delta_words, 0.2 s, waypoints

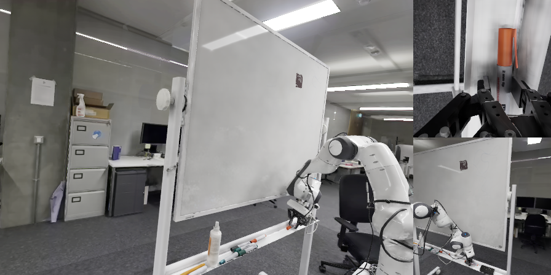R 624 571 1337, -19 96 19, -67 -27 69, 31. Camera 577, 1 5 100, 99 -12 0

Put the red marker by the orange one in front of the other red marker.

R right 2 down 2 near 3 tipaway 0 close 2
